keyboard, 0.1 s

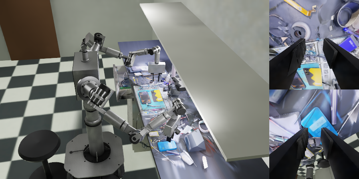R 226 1158 1143, -5 100 4, -53 1 -85, 27. L 187 1174 1872, 0 100 0, 100 0 -2, 38. Camera 1218, 0 56 83, 100 0 0

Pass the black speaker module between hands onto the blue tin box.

R> d3 f8 s5 i1 j1 x7 L> d3 f1 w6 e1 x1
